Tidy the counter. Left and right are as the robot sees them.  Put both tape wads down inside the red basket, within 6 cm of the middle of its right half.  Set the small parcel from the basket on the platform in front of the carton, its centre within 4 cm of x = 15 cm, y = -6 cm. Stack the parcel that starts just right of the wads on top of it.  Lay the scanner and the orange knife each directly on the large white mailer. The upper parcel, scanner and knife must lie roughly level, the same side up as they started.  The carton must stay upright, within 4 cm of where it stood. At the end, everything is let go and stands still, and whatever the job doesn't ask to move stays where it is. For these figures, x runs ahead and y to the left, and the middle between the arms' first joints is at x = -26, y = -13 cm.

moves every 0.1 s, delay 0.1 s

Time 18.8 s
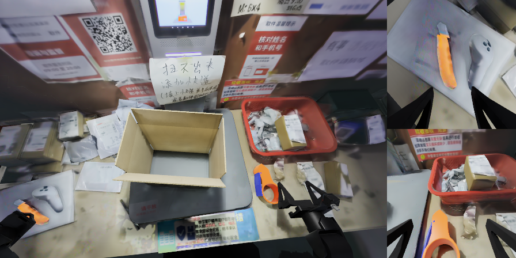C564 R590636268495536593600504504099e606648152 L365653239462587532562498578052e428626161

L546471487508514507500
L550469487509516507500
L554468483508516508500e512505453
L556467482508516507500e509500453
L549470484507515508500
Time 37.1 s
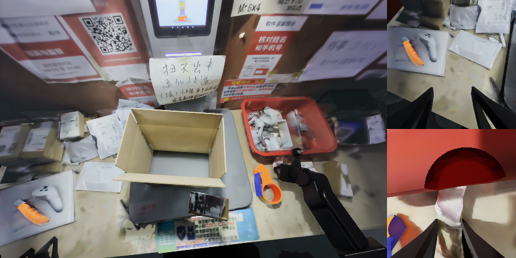C564 R602676287490591539598516488030e636624196 L404630228468571563589500545052e438630129

R507464484505497496490
R519453480509496492490
R524449487510495491490
R522448497511495491490
R526449520512495490490
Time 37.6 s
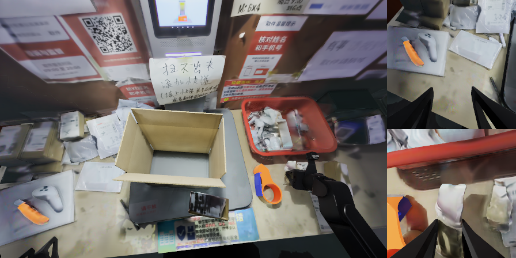C564 R607660280495589545599508494030e644621191 L404630228468571563589500545052e438630129

R531449536512495489490
R537455553513497489490
R541468556512498489490
R543488554509500490490
R543495555509500490490
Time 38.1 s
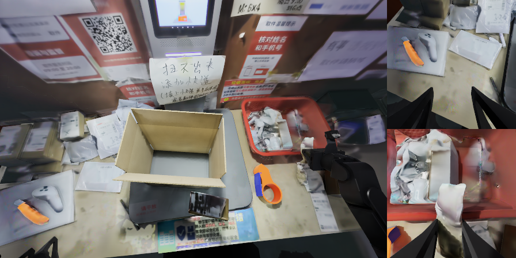C564 R619642301503577563600493504030e648611200 L404630228468571563589500545052e438630129

R538501551507500491490
R528505546505499494490
R523509538504499495490
R525511532504501495490e483490524
R520516523503501496490e483493520
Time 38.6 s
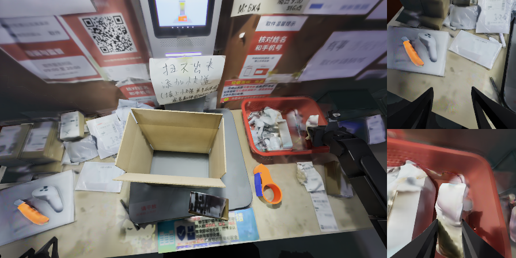C564 R632642326509566575597478507030e643602213 L404630228468571563589500545052e438630129

R514519517501502499490
R513521512501501498490
R511523511
R507530504499501499490
R505531500
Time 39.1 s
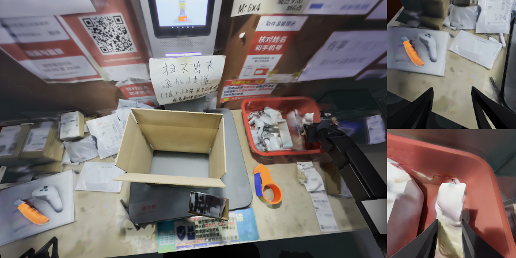C564 R637653334511562578597476506030e634599222 L404630228468571563589500545052e438630129

R504523498
R504515499
R503505502
R501502502
R500500503
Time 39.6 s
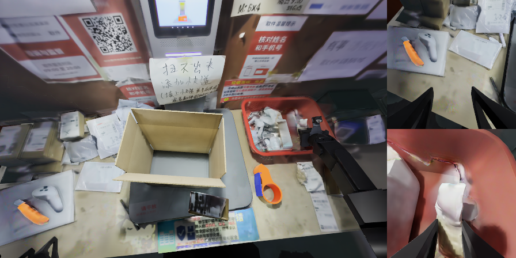C564 R638664333512563577597476505030e628598227 L404630228468571563589500545052e438630129

R500499502
R500496503
R499495503
R500495503501499499514
R499495504501499499514
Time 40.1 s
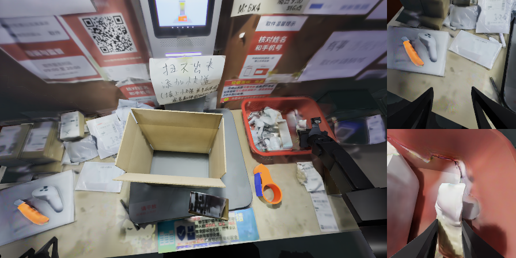C564 R638665332512564576597475505030e627598228 L404630228468571563589500545052e438630129

R499495503501500499512
R498494504
R497495504
R500497502
R499497502
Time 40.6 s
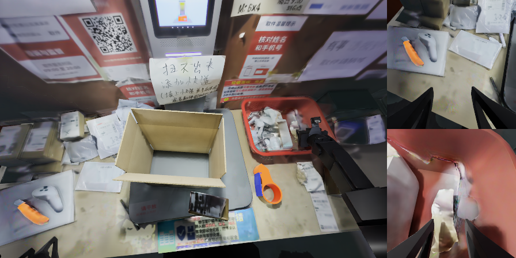C564 R638665333512563577597474505041e626597228 L404630228468571563589500545052e438630129

R499498501
hold
hold
hold
hold
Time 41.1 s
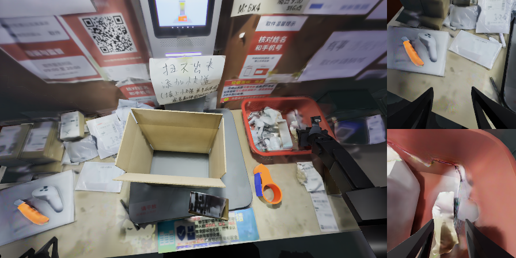C564 R637664333512562577597474506041e627597228 L404630228468571563589500545052e438630129

R501495500
R501489500
R501478501
R510474496
R510473494
R505476493503501502500
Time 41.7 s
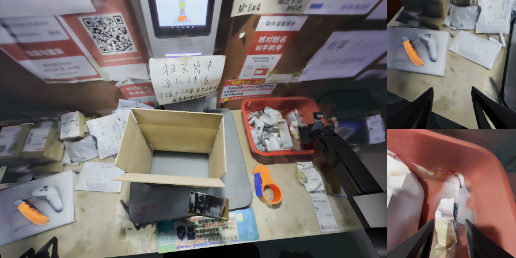C564 R636656334513563576596473507041e632599224 L404630228468571563589500545052e438630129

R500483489502501502500
R501488485
R502489479501501502505
R503489474502502502505
R500491465502503502506
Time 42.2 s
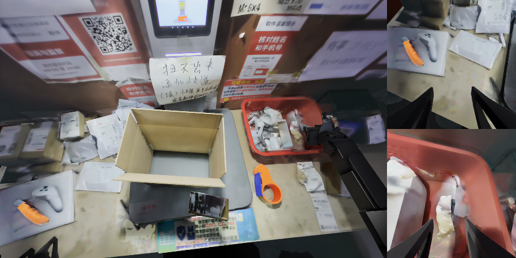C564 R635648327513562577597475504044e640604214 L404630228468571563589500545052e438630129

R497492459501503503500
R493491454502502503506
R494489451503503502505
R490496443503503503508
R487502438502503503507e511521446
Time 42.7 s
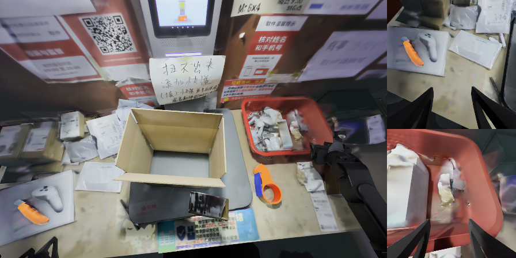C564 R634646305518562577598479495053e649613195 L404630228468571563589500545052e438630129

R485516438501503503509e503524447
R484524442503504504506
R486531458501503503506
R486535472500502503500
R493529490
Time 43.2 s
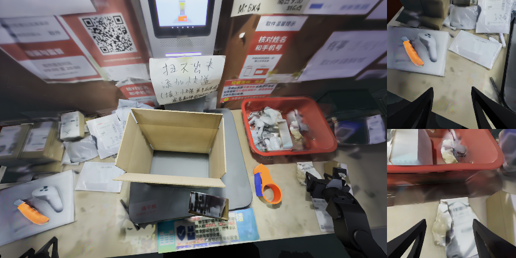C564 R628658278520561577598483488063e651623173 L404630228468571563589500545052e438630129

R500526498
R506523500
R504520500497502500500
R502512500
R501508499
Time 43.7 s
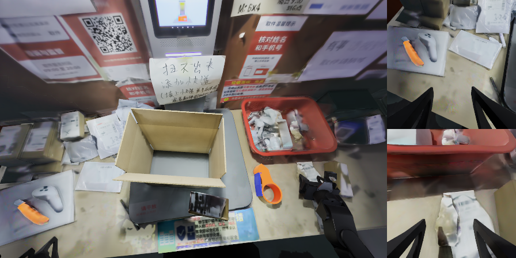C564 R628665278521560577598484486064e647626172 L404630228468571563589500545052e438630129

R501505498
R501505499
R501504499
R500503499
hold
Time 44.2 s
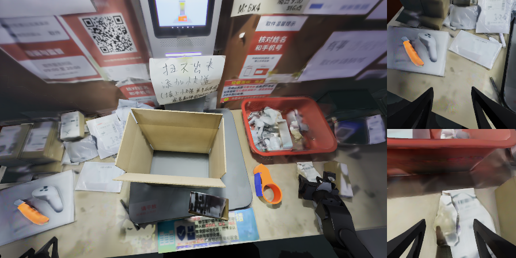C564 R628666278522561576598484485064e647627172 L404630228468571563589500545052e438630129

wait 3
R500510503
R500519507
R500523506
R501519504500502501500
R502513502
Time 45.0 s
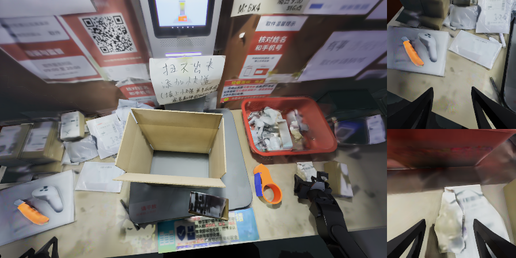C564 R628673279522561577598484485064e644628173 L404630228468571563589500545052e438630129

R501510501
R502504501
R502504500
R502503500
R502503500
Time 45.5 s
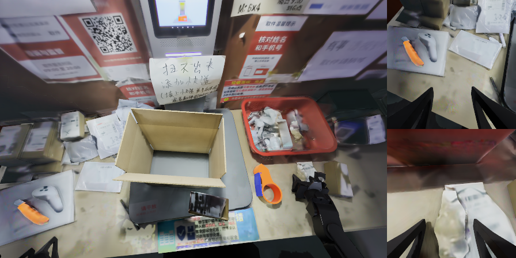C564 R628676280522559577598484484064e643629173 L404630228468571563589500545052e438630129

R502503500
R502503500499500500460
R502503499499500500460
R504502498499501500460
R502500499499500500466
R502499500500500500466
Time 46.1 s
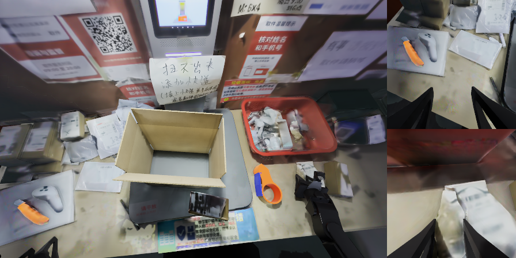C564 R628676280522560577598485484035e643629174 L404630228468571563589500545052e438630129

R502499500500500499466
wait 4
R500487498
R500475497499499500490
R499453502500495499490
R499434507501492498490
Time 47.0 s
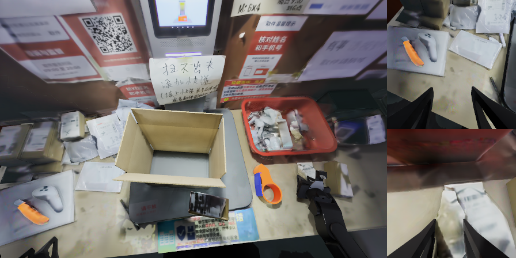C564 R628673279521565573598485485035e645627174 L404630228468571563589500545052e438630129

R500431514502492498490
R499432520504493498490
R499449529502493499490
R500463535501493498490
R505475551500494497490e494487541
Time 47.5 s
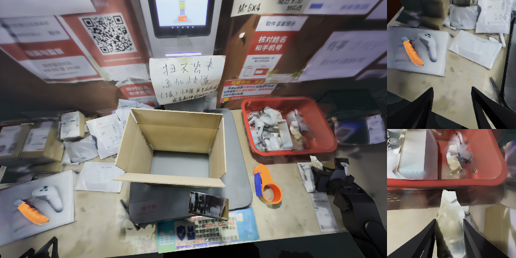C564 R629649286515567573598481498035e653617181 L404630228468571563589500545052e438630129

R506486560498494497490
R505493561497496499490
R499498557497495499490
R501502549497496499490
R502503545497497499490
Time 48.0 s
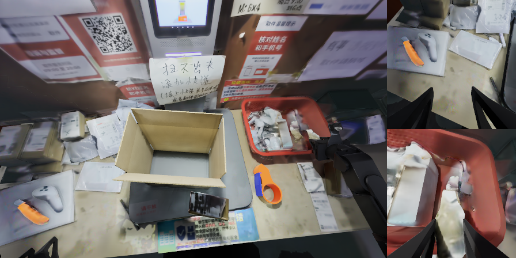C564 R630643313509569572596476511035e647608203 L404630228468571563589500545052e438630129

R501506536498498499490
R499509529498498499490
R499514521498498499490
R499515518499499499490
R497520514
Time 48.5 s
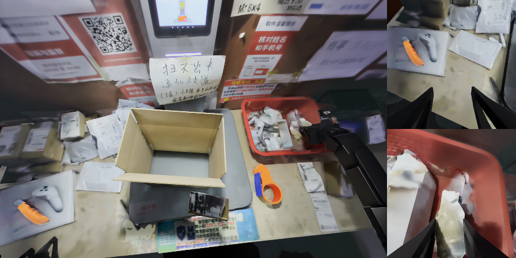C564 R631648328507571570596475516035e638600219 L404630228468571563589500545052e438630129

R496526511499499499490
R495531506
R496531503
R496523501
R496516500
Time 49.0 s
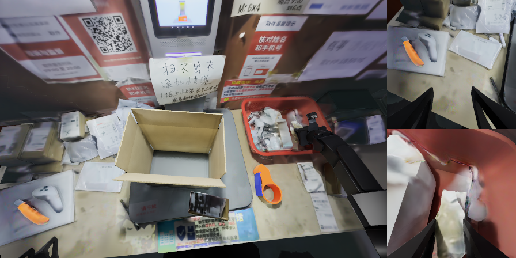C564 R631662331507572569595475517035e630598226 L404630228468571563589500545052e438630129

R495506503
R494502505
R492499506
R491499505
R491497505
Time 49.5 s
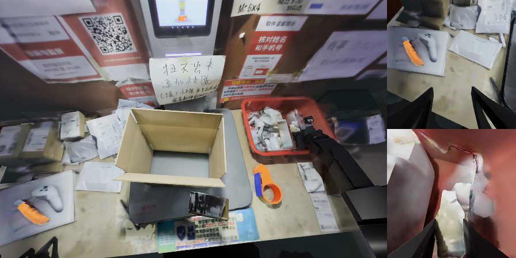C564 R632667330508573568595475516035e626597229 L404630228468571563589500545052e438630129

R491496505
R491494506501497500514
R491494506501497500513
R492493507502499500512
R490494507
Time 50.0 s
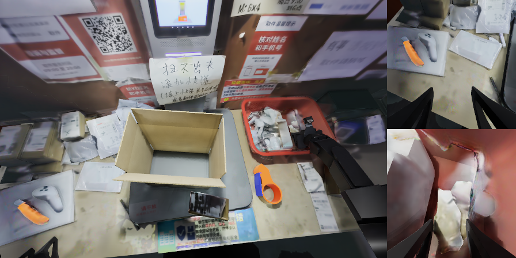C564 R633668330508573568595475517045e625596229 L404630228468571563589500545052e438630129

R491496505
R494496504
R498496503
R499497502
R499498501
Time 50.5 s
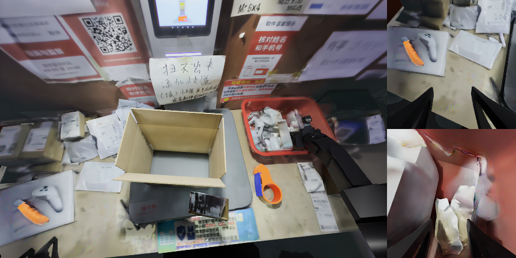C564 R630667331507573569595475517046e624596230 L404630228468571563589500545052e438630129

hold
hold
R502502498
R502502498
R502501499
R503501499
R503502498
R502502498
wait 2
R500494501
R500489501
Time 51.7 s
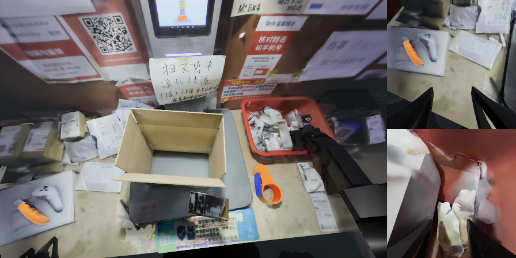C564 R629666332506572569595475518046e625596229 L404630228468571563589500545052e438630129

R502477501
R506470499
R506469498
R503471496502501502500
R503480490501502503500
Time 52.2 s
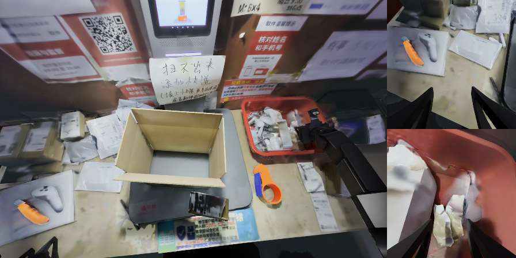C564 R630654332508573568595474517046e633598224 L404630228468571563589500545052e438630129

R506486486501502503500
R511490476501504503507
R514490469501506503507
R516492458500506504510
R516490454500507506507
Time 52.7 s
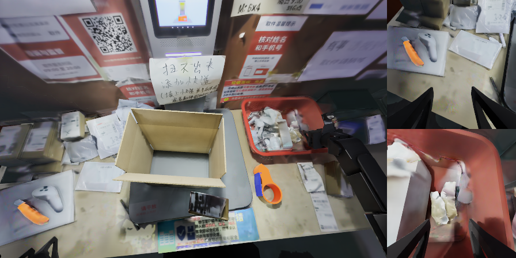C564 R635649321510574566597479509053e643604212 L404630228468571563589500545052e438630129

R520488447501509506511
R522487443501510506508
R523489440500509506511
R524490441500509506508e520509443
R528496444501510506511e515507445
